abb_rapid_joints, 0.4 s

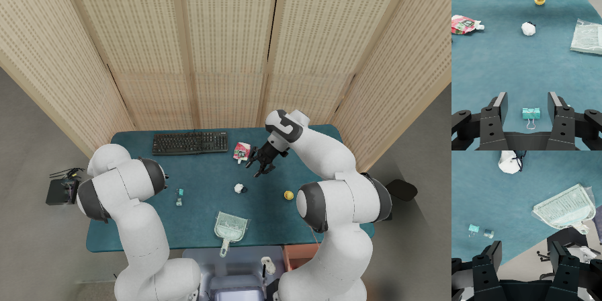R joints 3 16 3 -114 37 100 -2, 481 -58 214, -42 57 -71, -81 -59 0, 50. L joints 13 25 25 -123 -56 95 111, 448 358 124, 9 -85 -53, -99 -10 -1, 42. Camera -89 45 1193, 57 2 -82, 5 -100 1
T_ROB_R: MoveAbsJ [2.8,15.9,2.7,-113.6,37.4,100.2,-2.3], vmax, fine, tool0;
T_ROB_R: g_MoveTo 49.8;
T_ROB_L: MoveAbsJ [12.5,25.0,24.8,-123.2,-56.0,95.1,110.8], vmax, fine, tool0;
T_ROB_L: g_MoveTo 42.4;

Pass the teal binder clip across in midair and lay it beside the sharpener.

T_ROB_R: g_MoveTo 49.7;
T_ROB_L: MoveAbsJ [13.0,25.5,24.9,-123.2,-56.2,93.5,111.0], vmax, fine, tool0;
T_ROB_L: g_MoveTo 42.5;
